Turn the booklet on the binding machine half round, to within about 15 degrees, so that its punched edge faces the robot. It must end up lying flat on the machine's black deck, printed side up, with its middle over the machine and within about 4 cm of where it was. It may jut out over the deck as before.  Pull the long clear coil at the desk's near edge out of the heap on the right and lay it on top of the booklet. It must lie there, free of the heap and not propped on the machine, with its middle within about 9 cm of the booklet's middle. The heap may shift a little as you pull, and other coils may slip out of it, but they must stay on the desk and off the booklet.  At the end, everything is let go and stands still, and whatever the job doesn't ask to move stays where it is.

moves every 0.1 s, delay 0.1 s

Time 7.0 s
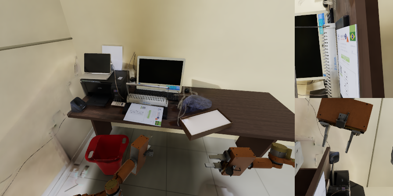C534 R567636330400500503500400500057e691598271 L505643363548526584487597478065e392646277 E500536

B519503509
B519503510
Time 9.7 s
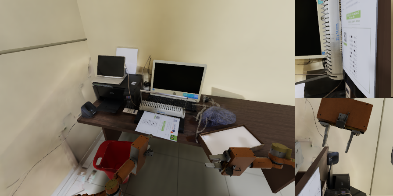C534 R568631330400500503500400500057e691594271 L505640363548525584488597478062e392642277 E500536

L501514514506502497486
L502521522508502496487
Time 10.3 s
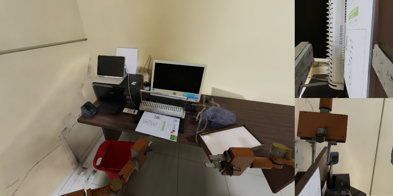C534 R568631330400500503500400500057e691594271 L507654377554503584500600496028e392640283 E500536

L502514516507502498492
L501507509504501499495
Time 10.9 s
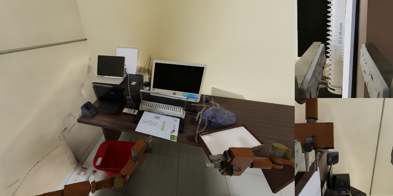C534 R568631330400500503500400500057e691594271 L507659382555496584503600503021e393638290 E500536

hold
L502500503
L505500506
L509500511
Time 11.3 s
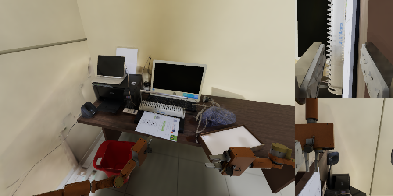C534 R568631330400500503500400500057e691594271 L508659384554496584502600503021e394637291 E500536

L512500515
L511498516
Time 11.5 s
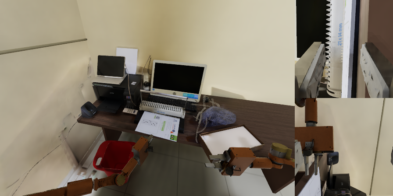C534 R568631330400500503500400500057e691594271 L510659387554496584503600503021e397636293 E500536

L510498515
L507498511
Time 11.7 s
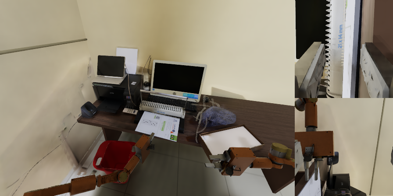C534 R568631330400500503500400500057e691594271 L512659390554496584503600503021e400635295 E500536

L505498507
L503500503501500501479
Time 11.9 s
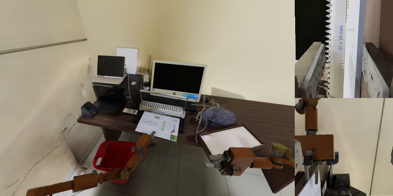C534 R568631330400500503500400500057e691594271 L513659392554496584503600503021e402634296 E500536

L501500500501500501479
hold
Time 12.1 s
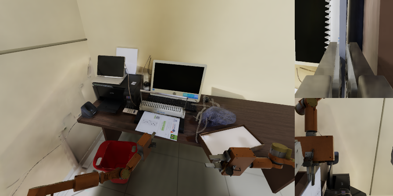C534 R568631330400500503500400500057e691594271 L514659392554496584502600504001e402634297 E500536

hold
hold
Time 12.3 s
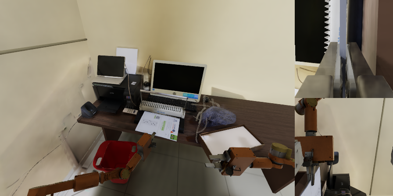C534 R568631330400500503500400500057e691594271 L514659392554496584502600504001e402634297 E500536

hold
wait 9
L499498498
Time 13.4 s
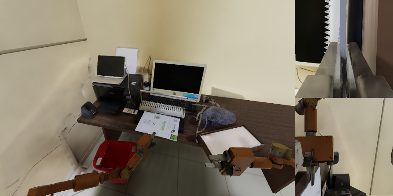C534 R568631330400500503500400500057e691594271 L514659392554496584502600504001e402634297 E500536

L498497496
L498492490500504499500
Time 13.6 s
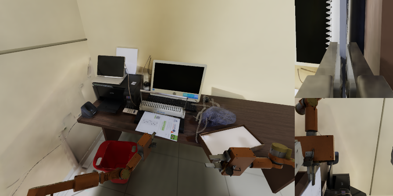C534 R568631330400500503500400500057e691594271 L514658391555496584502600504001e401634297 E500536

L496487486501507498500
L494480486502513497500
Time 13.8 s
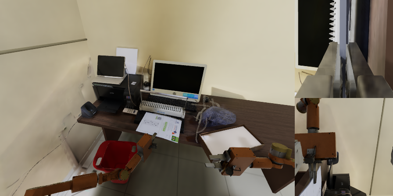C534 R568631330400500503500400500057e691594271 L514656388558495581503600504001e398634297 E500536

L495474486503519496500
L495471486505522496500
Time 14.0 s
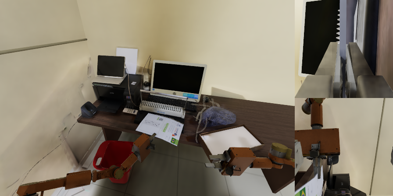C534 R568631330400500503500400500057e691594271 L513650383570491571509600504001e388629303 E500536

L494470487506523497500
L491472484505523499500
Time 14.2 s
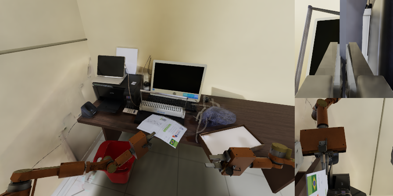C534 R568631330400500503500400500057e691594271 L512644380581486557513599506001e380621312 E500536

L488475482503523500500
L484479479502523501500
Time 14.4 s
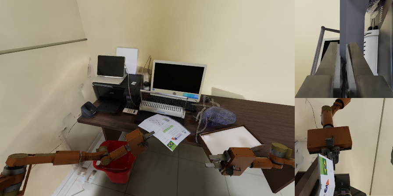C534 R568631330400500503500400500057e691594271 L510639375590485541515599505001e374611321 E500536

L482482476502524503500
R499500500 L482482476502524503500
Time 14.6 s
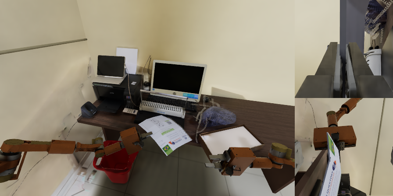C534 R568631330400500503500400500057e691594271 L506635369596486524514599502001e369600329 E500536

L482482475501523503500
R490499500 L481483475501523504500
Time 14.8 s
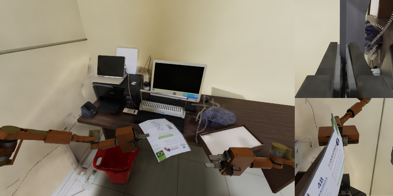C534 R568631330400500503500400500057e691594271 L502632364599488506512599500001e368589334 E500536

R481498501 L482483475502524503500
R472497501 L482483475501524503500
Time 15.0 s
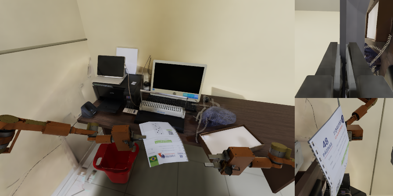C534 R564631330400501503499400500057e690595272 L497628358599490487510600499001e368581339 E500536

R465497501 L482483474501523503500
R464496501 L483484475501522503500
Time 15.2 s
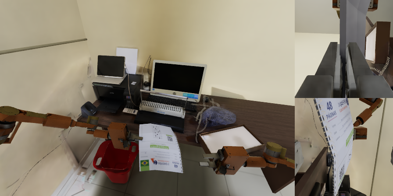C534 R557630331400501503499400500057e687597275 L493625351595492470507600498001e371574342 E500536

R465496501 L484485477501521503500
R475497500 L490489485501515502500
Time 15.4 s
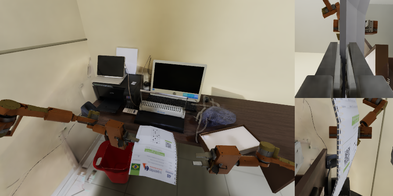C534 R549630331400501503499400500057e684600278 L488622347589495455504600497001e373570344 E500536

R485498500 L495494491500509501500e517483508
R493499500 L498497496500504500500e512487506
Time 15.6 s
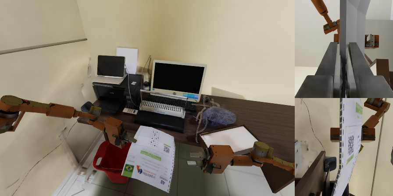C534 R545629331400500503500400500057e683602280 L487620345586495449503600497001e376566345 E500536

hold
hold
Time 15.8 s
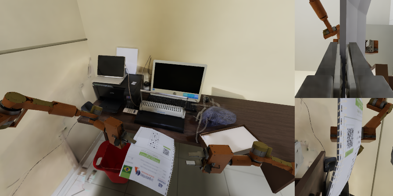C534 R545629331400500503500400500057e682602281 L487620345585496448503600497001e378565346 E500536

hold
hold
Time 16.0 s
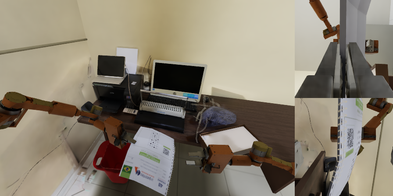C534 R545629331400500503500400500057e682602281 L487620345585496448503600497001e378565346 E500536

hold
R495500500
R490501500
R479501500
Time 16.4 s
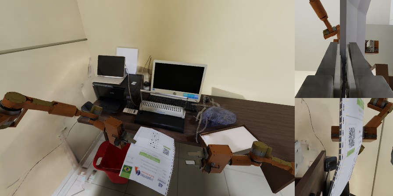C534 R544629332400500503500400500057e681603282 L487620345585495448503600497001e378565346 E500536

R469501500500501500500
R468498500500501500494
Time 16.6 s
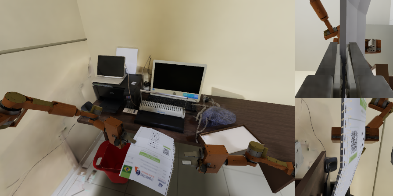C534 R537630332400501504499400500057e678605284 L487620345585495448503600497001e378565346 E500536

R470495499500500500494
R480488500500500500486
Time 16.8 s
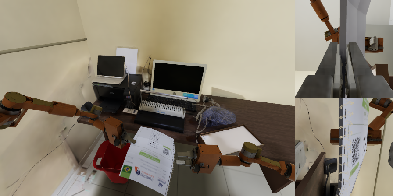C534 R531629332400501504499400500052e675606288 L487620345585495448503600497001e378565346 E500536

R490482500500500500487
R495480500500500500483
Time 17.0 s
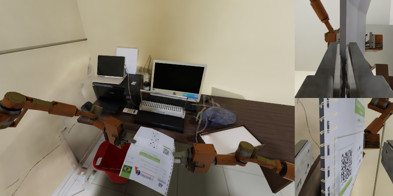C534 R527625331400500504500400501041e674605291 L487620345585495448503600497001e378565346 E500536

R498480501500500500485
R499485500501500500491e502497500
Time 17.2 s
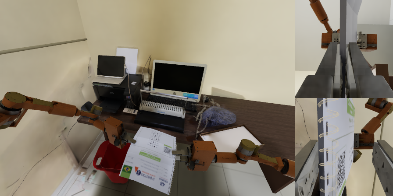C534 R527620331400500504500400501029e675604292 L487620345585495448503600497001e378565346 E500536

R499491500501500500494e500502497
R500497500500500500475
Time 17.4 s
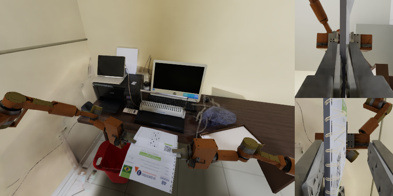C534 R527619332400501504499400500024e675603292 L487620345585495448503600497001e378565346 E500536

R500499500500500500476
R500500500501500500492
